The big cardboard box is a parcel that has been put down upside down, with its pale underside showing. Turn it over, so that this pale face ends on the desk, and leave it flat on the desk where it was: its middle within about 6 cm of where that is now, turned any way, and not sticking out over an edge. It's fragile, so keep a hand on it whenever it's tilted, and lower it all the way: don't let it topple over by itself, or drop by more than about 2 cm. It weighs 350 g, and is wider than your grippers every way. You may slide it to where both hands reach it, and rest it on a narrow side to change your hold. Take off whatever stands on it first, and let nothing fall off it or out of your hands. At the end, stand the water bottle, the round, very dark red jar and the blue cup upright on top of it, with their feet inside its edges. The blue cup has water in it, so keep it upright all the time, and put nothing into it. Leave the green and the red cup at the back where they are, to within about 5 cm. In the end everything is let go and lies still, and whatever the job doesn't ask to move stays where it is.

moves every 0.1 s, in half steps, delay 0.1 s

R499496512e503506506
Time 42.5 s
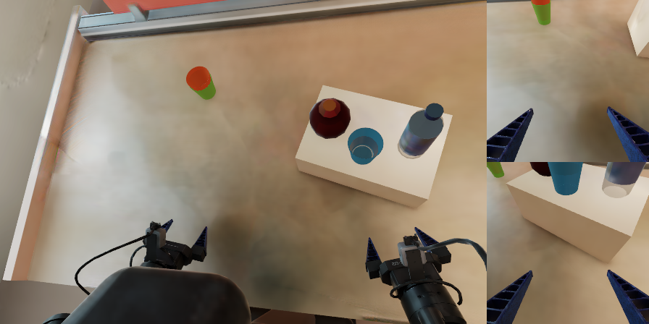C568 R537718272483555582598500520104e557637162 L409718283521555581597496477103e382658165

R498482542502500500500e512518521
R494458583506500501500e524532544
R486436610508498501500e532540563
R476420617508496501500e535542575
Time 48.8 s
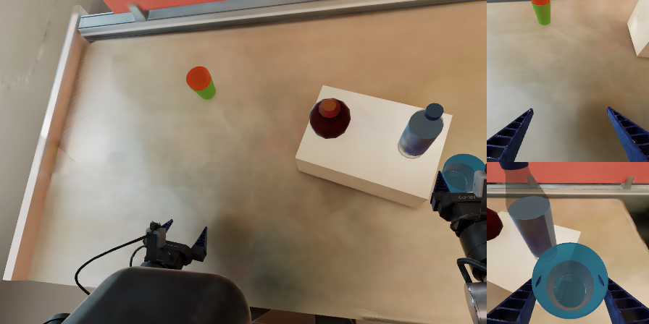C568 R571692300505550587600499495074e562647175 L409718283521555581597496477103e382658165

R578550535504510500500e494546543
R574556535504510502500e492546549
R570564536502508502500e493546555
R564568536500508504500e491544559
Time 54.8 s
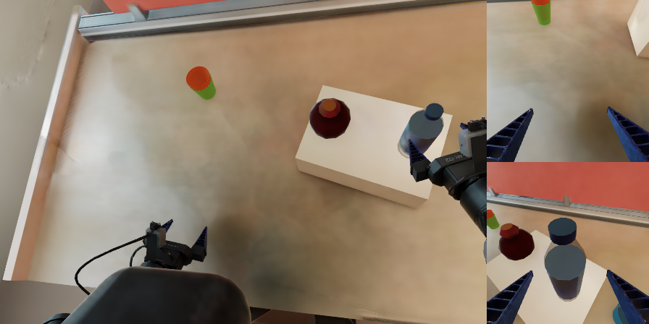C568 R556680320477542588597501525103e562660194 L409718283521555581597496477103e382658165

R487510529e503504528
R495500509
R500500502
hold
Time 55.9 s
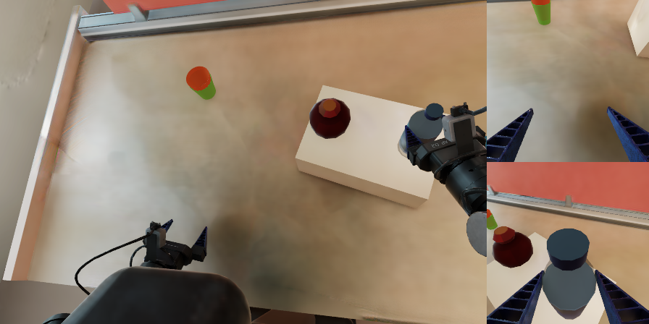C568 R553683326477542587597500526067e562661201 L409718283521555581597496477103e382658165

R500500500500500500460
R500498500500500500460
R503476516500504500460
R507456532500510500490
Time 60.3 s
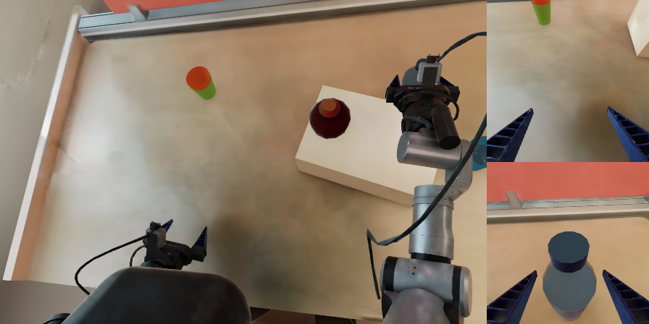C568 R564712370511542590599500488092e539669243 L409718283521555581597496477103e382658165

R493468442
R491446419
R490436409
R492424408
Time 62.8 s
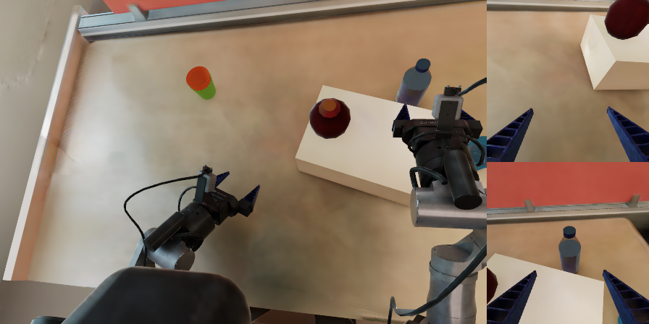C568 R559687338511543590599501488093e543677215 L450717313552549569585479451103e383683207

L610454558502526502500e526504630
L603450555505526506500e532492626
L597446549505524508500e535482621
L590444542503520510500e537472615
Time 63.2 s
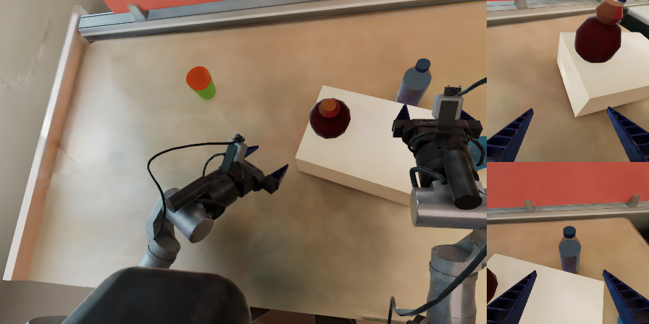C568 R559687338511543590599501488093e543677215 L472708325563550560575482436103e388683233

L584442537505518512500e538462609
L575440533505518512500e537456597
L563442528505516514500e538452585
L553446525507512513500e535452573
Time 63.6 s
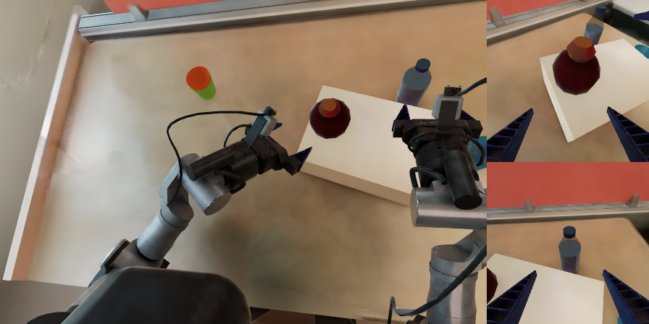C568 R559687338511543590599501488093e543677215 L488697332566553553567489427103e395676254

L546450520507510511500e532454561
L538458517505508512500e529458550
L527464514503504510500e524464538
L521474508503502506500e516474527
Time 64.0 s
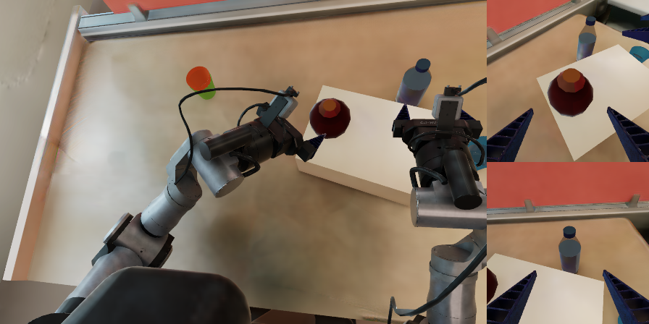C568 R559687338511543590599501488093e543677215 L496687336565557551563498422103e401668265

L512486505e507484513
L504496500e503494506
hold
hold
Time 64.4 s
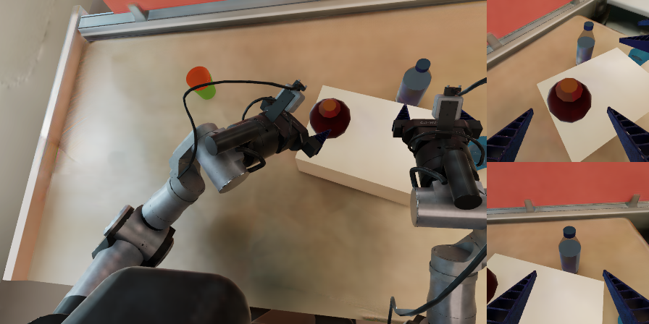C568 R559687338511543590599501488093e543677215 L498684337564557551562500422103e403664269

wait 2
L508506501500502500500e503494506
L531518507500504500500e509482515
L548534518498504500500e520468526
L551546528e527458532
L538546541500498502500e527454530
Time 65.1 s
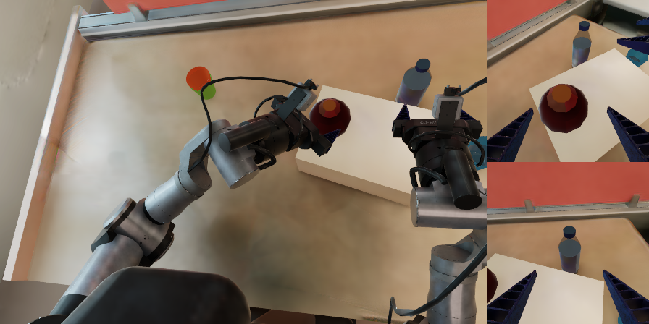C568 R559687338511543590599501488093e543677215 L506688338566557549560498420103e405660272

L520536544502496504500e524460526
L505522536504496504500e516472517
L500510518e507488507
L499502506
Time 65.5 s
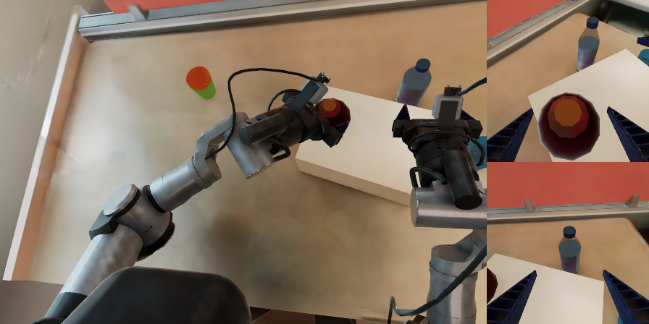C568 R559687338511543590599501488093e543677215 L510694345564557551562500421103e409654276

hold
hold
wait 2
L500500500500500500460
L500500500500500500460
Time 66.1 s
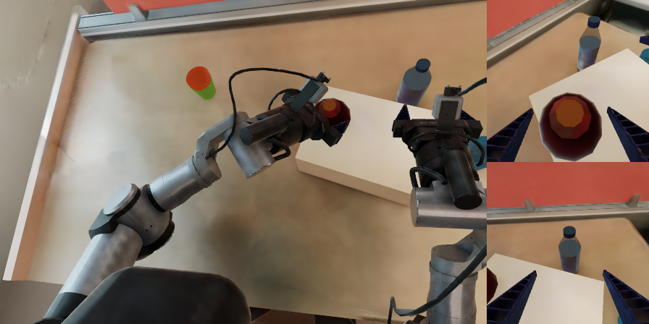C568 R559687338511543590599501488093e543677215 L510695346564557551562500422097e409653276

L500500500500500500460
L500500500500500500460
L500500500500500500460e495486509
L500500500500500500460e493484511
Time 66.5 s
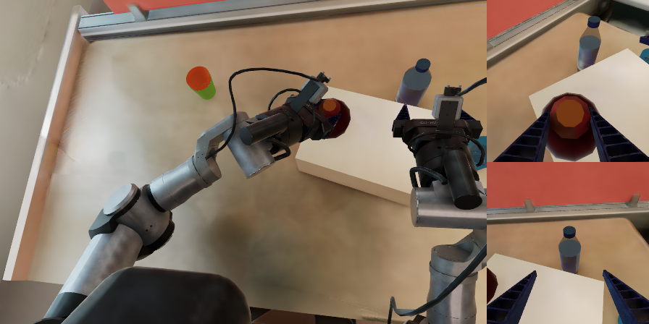C568 R559687338511543590599501488093e543677215 L509695346564557551562500422052e409653277

L488476501500496500460
L476454504500488500460
L453432510502478498490
L439422510502470498490
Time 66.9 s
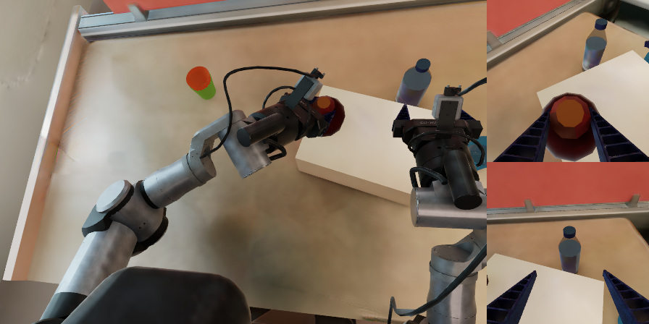C568 R559687338511543590599501488093e543677215 L505690347560558555567500426052e406651278

L439430510502470498490
L450438505502476498490
L474464502500488498490
L496482502
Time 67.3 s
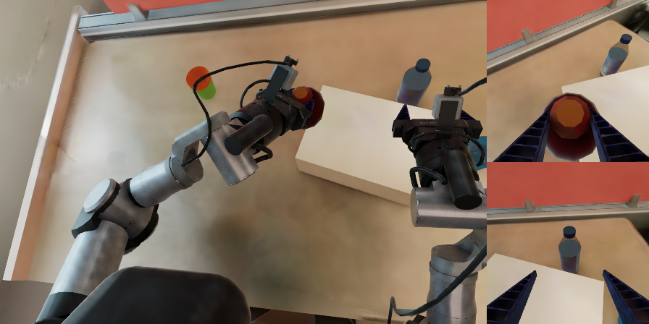C568 R559687338511543590599501488093e543677215 L493678348548558565580501440052e401650279

L506494497
L504496498
L504496498
L504496500
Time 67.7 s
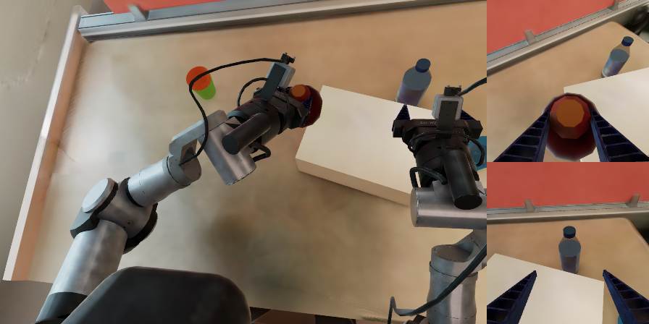C568 R559687338511543590599501488093e543677215 L492677349548558566581500441052e401649279

L504496500
hold
hold
hold
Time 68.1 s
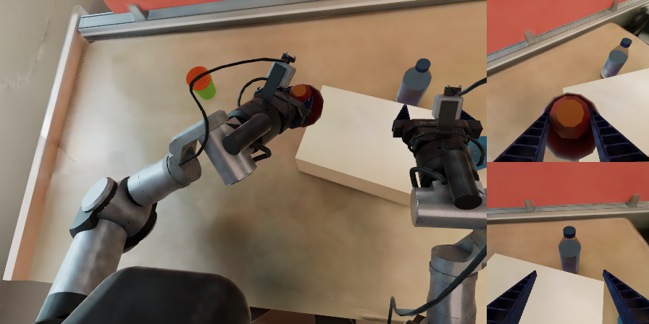C568 R559687338511543590599501488093e543677215 L493677348548558566581500441052e400649279

L489512507e492508497
L458544522496498496490e468526485
L409586542491496495490e439546469
L358622555491492495490e415560451
L318642553493486495490e401564433
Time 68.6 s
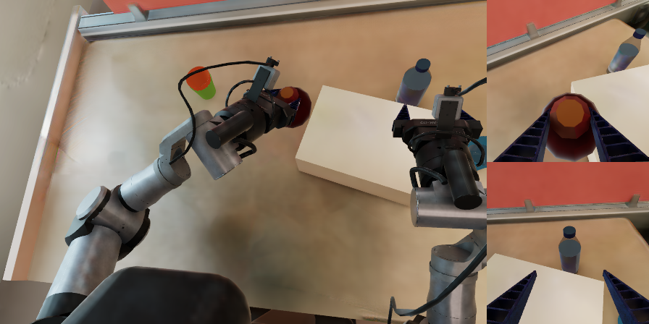C568 R559687338511543590599501488093e543677215 L481688354550558564580497441052e392655275

L287652538496482498490e398558419
L275642521500482502490e403546410
L283622504503482506490e418534413
L321590492505484506490e437520427
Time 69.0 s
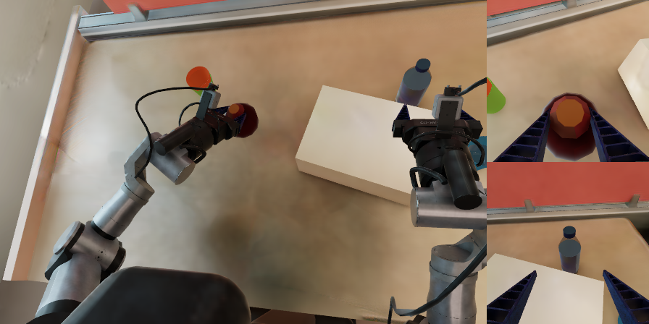C568 R559687338511543590599501488093e543677215 L440716361543558569586497449052e374665260

L384554488504488504490e460510453
L453520494e484504479
L492502499
hold
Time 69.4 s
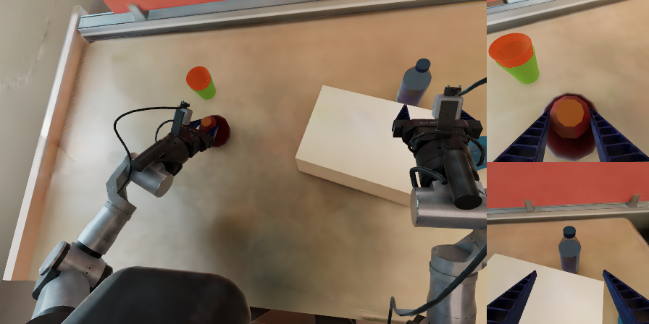C568 R559687338511543590599501488093e543677215 L420725360538557573589500454052e366667252

hold
hold
R500500500500500500478 L500500500498500500530
R500500500500500500478 L500500500498500500530
R500500500500500500486 L500500500500500502525
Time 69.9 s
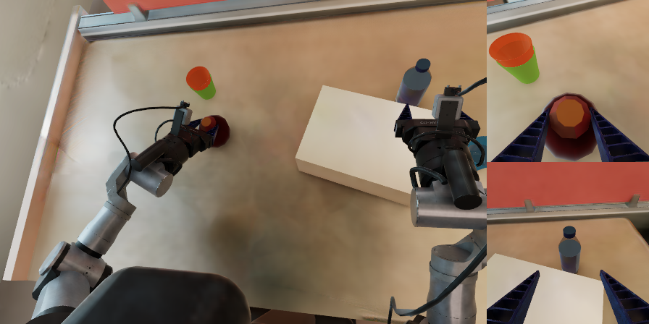C568 R559687338511543590599501488078e543677215 L420725360538557573589500454065e366667251

L498502498500500502507
R507488491498496500500 L492492483
R512478483496492502500 L485480469
R526462472494488505500 L472464452
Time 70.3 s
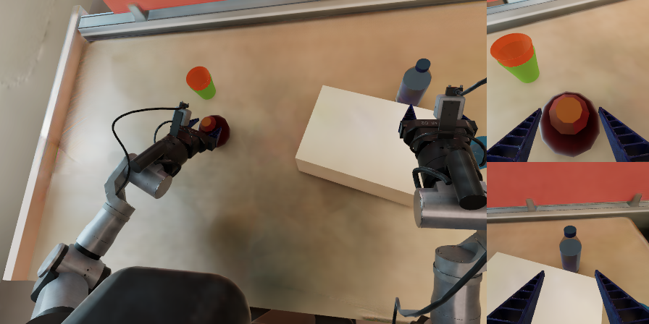C568 R560686336509544589599501490071e546675214 L420723358537557573589500454080e364667250

R529454463491486509500 L468452439
R540440454491484509500 L495442446498508496500
R542436450489480509500 L526436459495514492500
R546438450489482509500 L561434484493520491500
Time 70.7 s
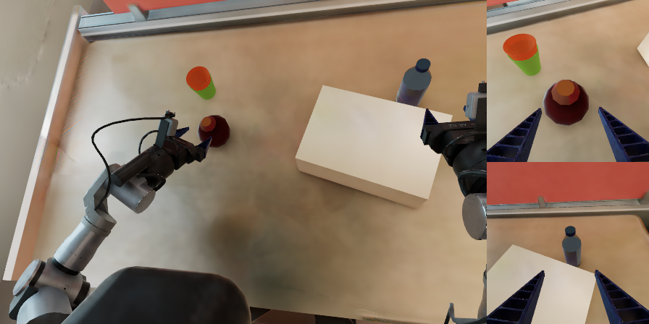C568 R565676328494550587600508502071e558666212 L417714347541558571588497452080e355663244

R544440454489484509500 L585436502491526487500
R540444456489484509500 L591438510493526487500
R540440458491482511500 L583444510491524489500
R537446463493484511500 L577452507491522489500
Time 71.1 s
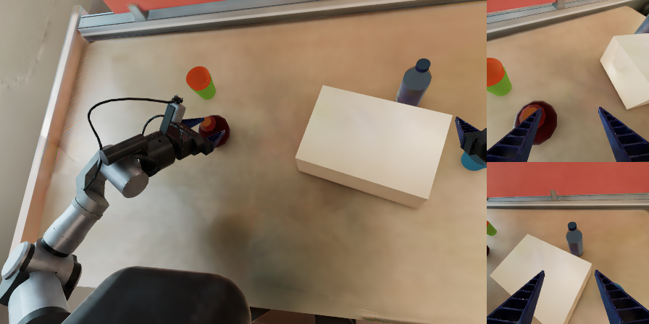C568 R572664318479556580598515515071e568654211 L434701346558557558577485438080e355656253

R533452467493488509500 L569456510493520491500
R516474482496494504500 L537480505496512496500
R508490497 L511494505
L498506500
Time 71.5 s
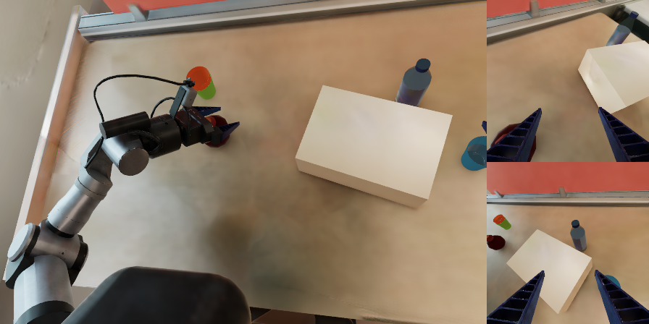C568 R577656313471558576596520521071e573646213 L445693347567555549568478430080e359653261

hold
L500504498
L500504498
hold
hold
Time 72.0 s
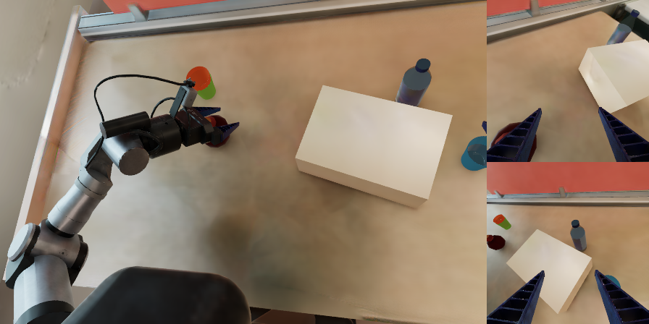C568 R577657313471558576596520521071e573646213 L445694347567556549568478430080e360653261

L502504504498496496500e504504500
L513510511489488487500e514512505
L526522522476478476500e531520509
L541534530465470467500e546526516
L551544535458462460500e560530519
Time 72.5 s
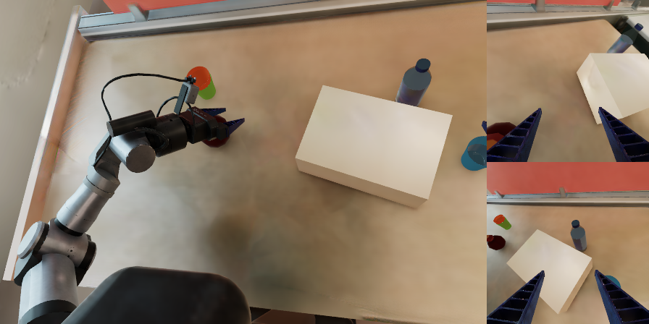C568 R577656313470558576595521522071e573646213 L449697350568554549572461442080e364656262

L561558533450458456500e570532518
L571568526444456455500e580530519
L578574517440454455500e588528516
L581578507440456457500e589524512
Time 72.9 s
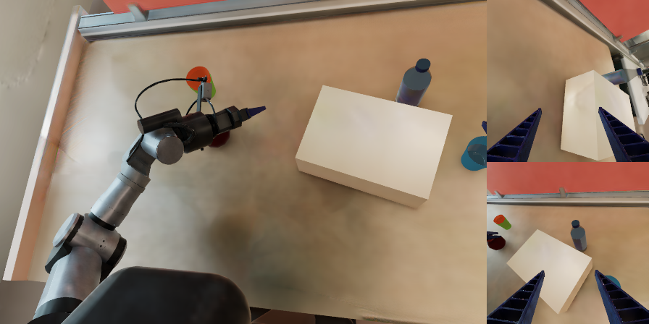C568 R577656313470558576595521522071e573646213 L463709356570550551564424487080e379662266

L580578497442458461500e589518508
L573576487445462467500e585512504
L566568480451466474500e576508501
L554558479460472480500e564504498
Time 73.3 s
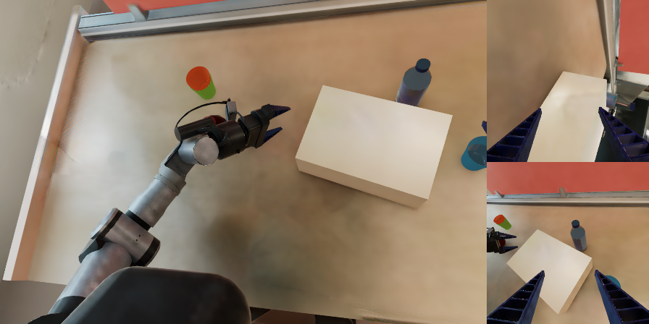C568 R577656313470558576595521522071e573646213 L479724354569553550538415537080e396666267

L541542482471480487500e548500498
L521526490481486492500e528500499
L508510497494494497500e510500499
hold
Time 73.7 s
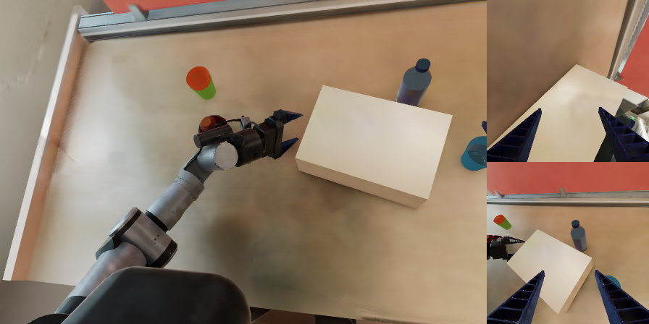C568 R577656313470558576595521522071e573646213 L487731351567556549524421557080e405666267

hold
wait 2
R498508502497502506500e500500502
R495530511492510525500e496506504
R492562521486520547500e491516507
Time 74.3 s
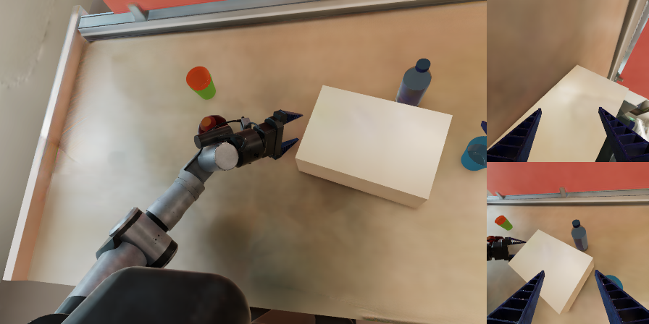C568 R577658314469557576595525520071e572646213 L487731351567556549524421557080e405666267

R490594525480532568500e487526507
R490622527471542583500e481532510
R494646523464550590500e479534512
R499664514458558592500e477536514
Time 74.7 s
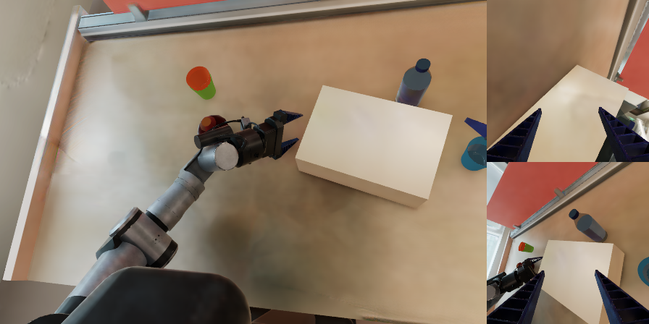C568 R575677319460550577570570491071e569651215 L487731351567556549524421557080e405666267

R506678499454562587500e475536512
R509682485453562579500e475534512
R509672471456560566500e475530512
R510652461459552552500e479526508
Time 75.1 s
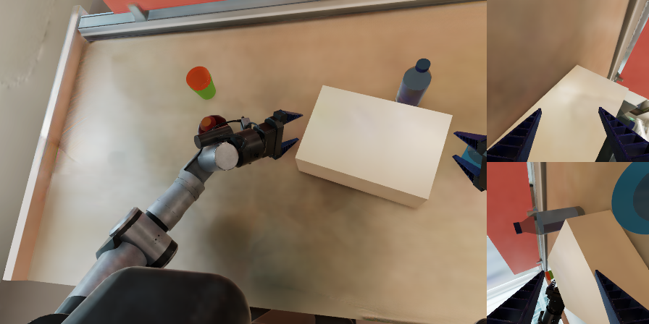C568 R576711319464551578505585448071e565658218 L487731351567556549524421557080e405666267

R508618461467540537500e485518509
R506572473480524522500e491510507
R503530488493508509500e497502506
R502504498
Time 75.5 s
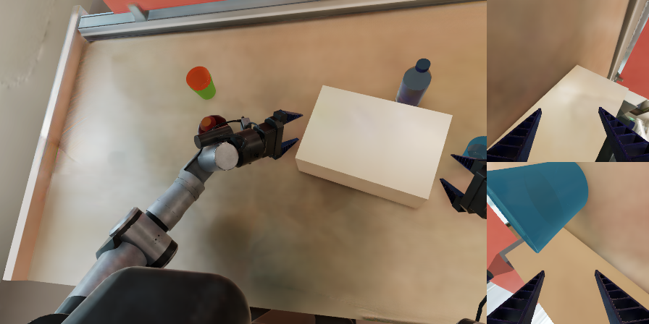C568 R577732313470558576472571435071e561662219 L487731351567556549524421557080e405666267

hold
hold
R504502498
hold
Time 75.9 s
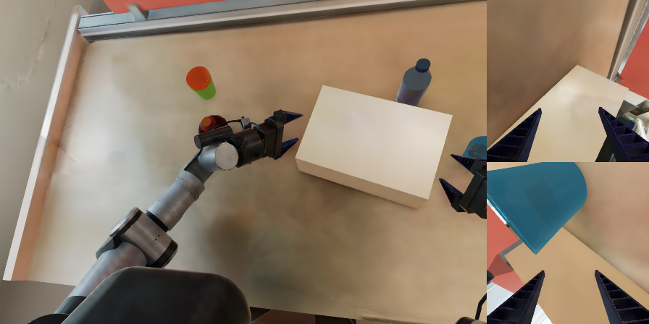C568 R577732313470558576472571435071e561662219 L487731351567556549524421557080e405666267

hold
hold
hold
R488500505 L512500497500500500490
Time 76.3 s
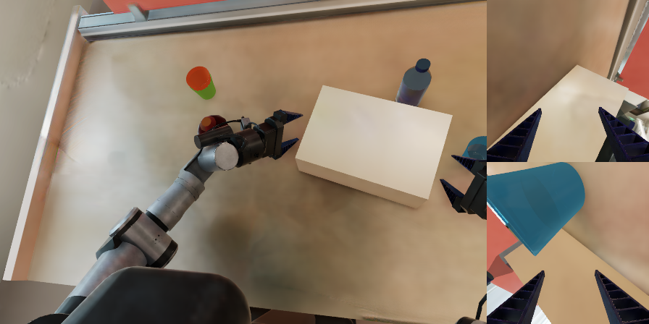C568 R577732313470558576472571435071e561662219 L487731351567556549524421557080e406666267

R477500510 L524502494500500500490
R471502509 L527502491500502502494
R472504507 L522504494
R484504503 L514502497
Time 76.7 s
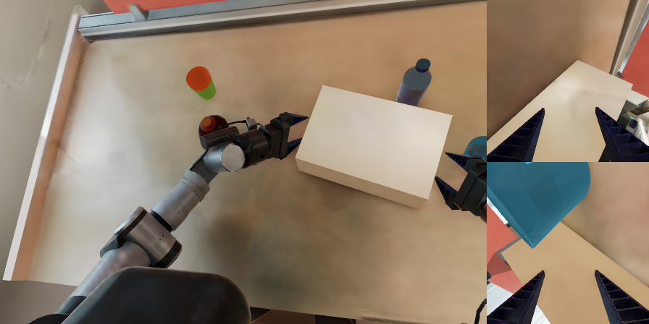C568 R573732315470558576472571435071e561663217 L491732350567556548524421557072e408666267

R486504503 L514502495
R484504505 L514500495
R480504506 L517500492
R484504503 L515500493
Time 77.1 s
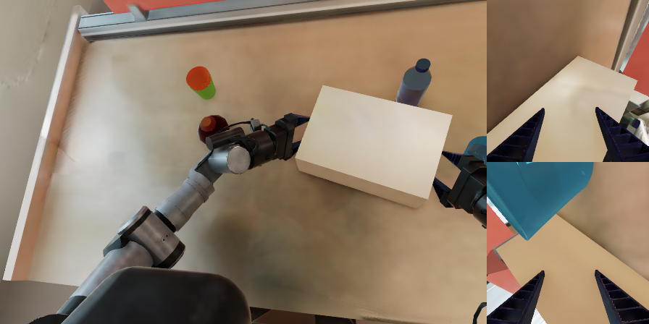C568 R571732316470558576472571435071e560663216 L494732349567556549525422557072e410665267

R482502504 L515498493e499492508
R480502504 L519498488e499490510
R476502504 L521498486
R474502504 L525498486
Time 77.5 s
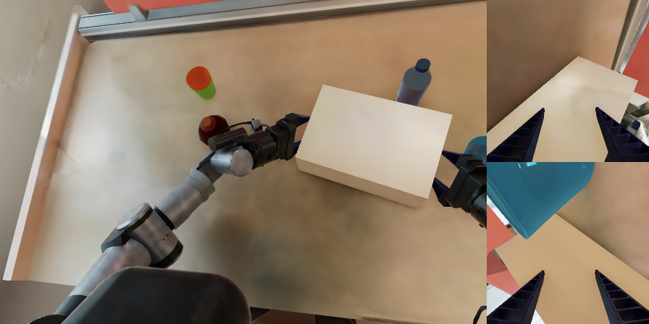C568 R570732317472558576472571435071e560664215 L494732349566556550524421557072e410664268

R472502505 L527498484
R470502505 L528498481
R470496505 L528490479
R470488503 L528482479
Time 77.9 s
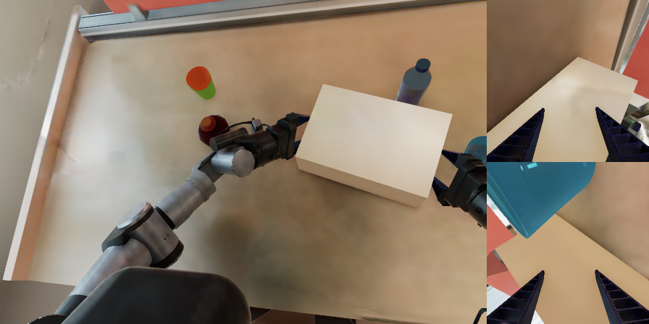C568 R570732317473559576472571436071e560664214 L494732350565557551524421557072e410664269

R472480503500496504500 L528474479500506496500
R476474506 L530468479500506496500e479486516
R474482506502494504500 L530476479500506496500e489486513
R474492504502494504500 L532484481502508498500
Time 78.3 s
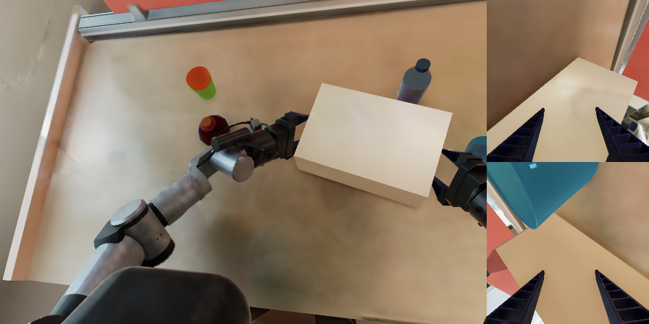C568 R569729317473559576472571435071e561663212 L494730349565557551524422558072e407663270

R476494504500496504500 L532488481500506496500
R474494504500496504500 L530488481500506496500
R474494506502496504500 L530488481500506496500
R474496506502494504500 L530488481500504496500
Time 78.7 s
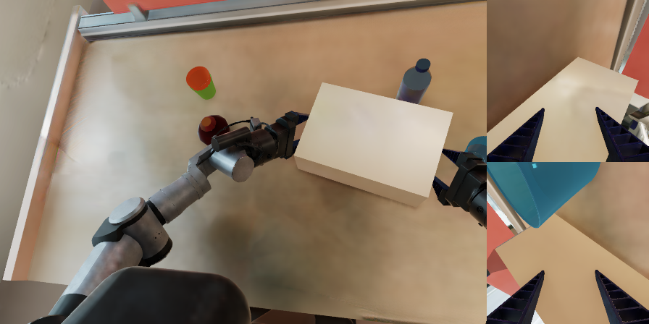C568 R570729317474559576472571435071e562662211 L494730349565557551525421557072e406662271

R474494506503494506500 L530490481500504496500
R474494506501496506500 L530488481500506496500
R472494507501496506500 L529488483500506496500
R472494507502494504500 L529490483500504496500
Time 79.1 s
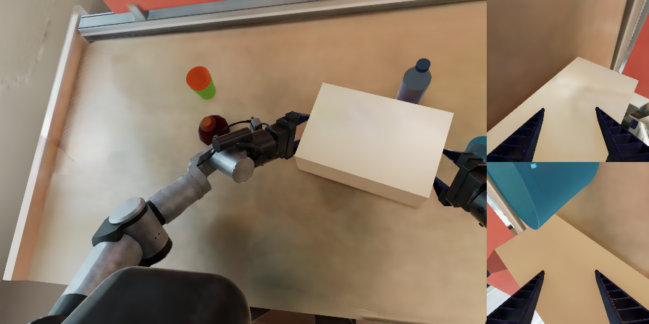C568 R570729317473559576472571435071e562662211 L494729349565557551525421557072e406662271

R472494507502494504500 L529490483498504496500
R474494506502496504500 L530488481498506496500
R474494506502496504500 L530488481500506496500
R474494506502496504500 L528490481500504496500
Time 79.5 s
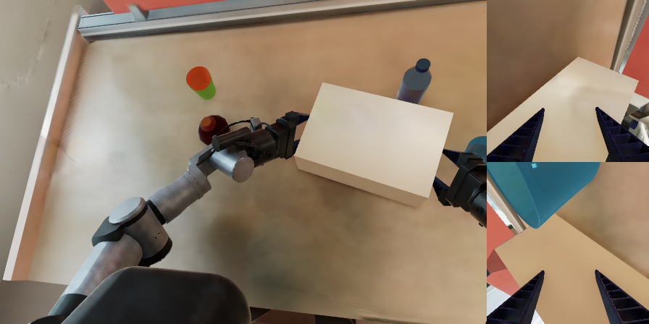C568 R570729317473559576472571435071e562662211 L494729349565557550525422557072e406662271

R474494506503496506500 L528490481500504496500
R474496506501496506500 L530490481500506496500
R474496506501494506500 L530490481500506496500
R473494509502494504500 L529490483498504496500
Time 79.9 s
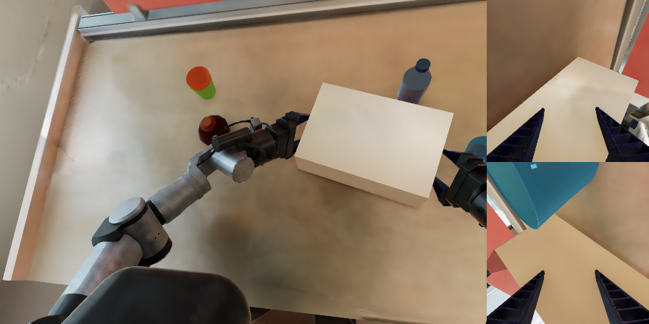C568 R570729317473559576472571435071e562662211 L494729349565557551525421557071e406662271

R475492508502496504500 L530488481498504496500
R474494506502496504500 L530490481500504496500
R474496504500496504500 L530490479500506496500
R474494506502494504500 L530488481500506496500
